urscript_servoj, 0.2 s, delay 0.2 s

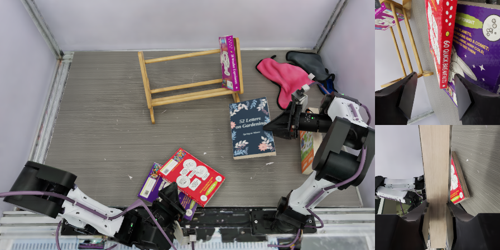R joints -26 98 64 -77 -71 -28, 258 -256 168, 31 91 -29, 1 -31 -95, 22. L joints -107 80 18 15 -57 46, 83 46 70, 69 -60 -40, -34 22 -91, 55. Camera -173 -11 966, 49 1 -87, -1 -100 -2
servoj([-0.4552, 1.7153, 1.1083, -1.3359, -1.2469, -0.4945]) # right
rq_move(192) # right
servoj([-1.8714, 1.3916, 0.3157, 0.2648, -1.0030, 0.8002]) # left
rq_move(98) # left

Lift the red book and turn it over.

servoj([-0.4552, 1.7153, 1.1082, -1.3359, -1.2469, -0.4924]) # right
rq_move(255) # right
servoj([-1.8310, 1.5019, 0.2809, 0.5133, -0.9832, 0.8942]) # left
rq_move(95) # left
